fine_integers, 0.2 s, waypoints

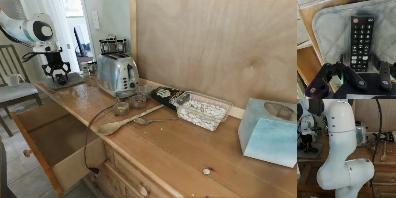R 421 397 23, -3 -2 -100, 99 -10 -3, 69. Camera 282 -590 339, 57 66 -48, 75 -66 -1
42072,39736,2289,-23223,-21075,557,6859

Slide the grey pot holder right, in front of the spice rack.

42296,40044,1245,-23240,-21078,60,6889
